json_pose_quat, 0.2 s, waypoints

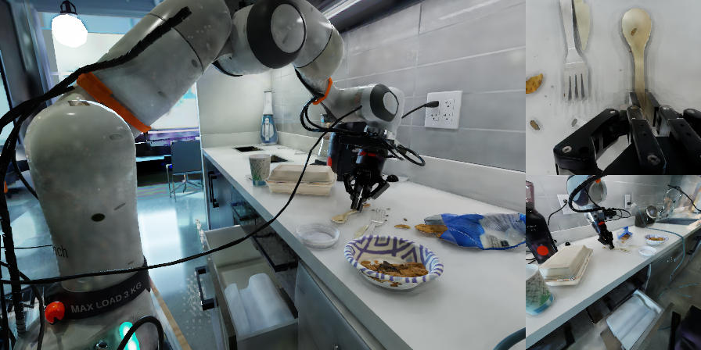R 607 -8 16, -49 -7 -87, -15 99 0, 10. Camera -13 -449 290, 55 80 -24, 82 -58 -4
{"arm": {"position": [0.607, -0.008, 0.016], "rotation": [0.258, 0.071, -0.963, 0.018], "gripper": 0.010}}

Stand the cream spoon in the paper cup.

{"arm": {"position": [0.608, -0.009, 0.015], "rotation": [0.257, 0.071, -0.964, 0.019], "gripper": 0.000}}
